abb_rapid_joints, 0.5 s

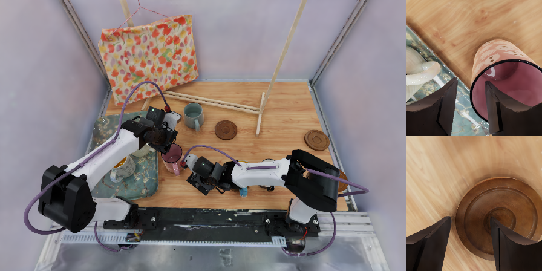R joints 68 99 50 -7 4 6, 149 34 22, 27 48 -83, 87 -49 0, 51. L joints -24 78 54 -39 1 9, 269 189 115, 41 -21 -89, -53 -85 -5, 36. Camera -117 12 856, 51 2 -86, 2 -100 -2
T_ROB_R: MoveAbsJ [67.8,99.0,49.7,-7.3,4.1,6.0], vmax, fine, tool0;
T_ROB_R: g_MoveTo 50.7;
T_ROB_L: MoveAbsJ [-23.6,77.7,54.4,-39.1,1.2,9.0], vmax, fine, tool0;
T_ROB_L: g_MoveTo 35.8;

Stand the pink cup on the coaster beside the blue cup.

T_ROB_R: MoveAbsJ [61.7,93.3,66.0,-31.7,0.9,0.5], vmax, fine, tool0;
T_ROB_R: g_MoveTo 51.0;
T_ROB_L: MoveAbsJ [-23.5,77.8,52.6,-38.1,0.9,8.8], vmax, fine, tool0;
T_ROB_L: g_MoveTo 36.3;
